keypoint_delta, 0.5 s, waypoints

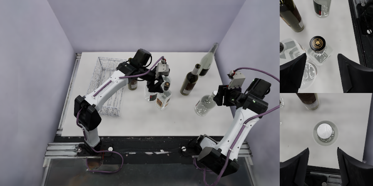R 417 700 372, -11 68 73, 99 1 14, 55. L 120 689 437, 89 46 -9, -9 -2 -100, 64. Camera 961, 0 87 49, 100 0 0

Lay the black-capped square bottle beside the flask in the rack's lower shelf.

R499499500499501501508501500 L544537496507502519496500508
